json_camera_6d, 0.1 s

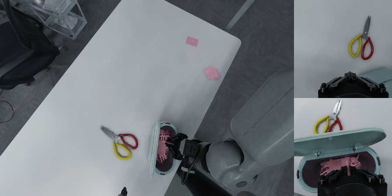R 82 187 622, -36 13 92, 28 -93 24, 8. L -79 324 525, 1 -6 100, 35 -94 -6, 0. Camera 762, 2 -21 -98
{"right": {"position": [0.082, 0.187, 0.622], "rotation": [-0.890, -0.344, -0.298, 0.278, -0.929, 0.242], "gripper": 0.008}, "left": {"position": [-0.079, 0.324, 0.525], "rotation": [-0.938, -0.346, -0.013, 0.346, -0.936, -0.058], "gripper": 0.000}}

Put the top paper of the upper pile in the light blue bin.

{"right": {"position": [0.082, 0.189, 0.633], "rotation": [-0.891, -0.344, -0.297, 0.278, -0.930, 0.242], "gripper": 0.000}, "left": {"position": [-0.079, 0.325, 0.525], "rotation": [-0.938, -0.347, -0.013, 0.347, -0.936, -0.059], "gripper": 0.000}}
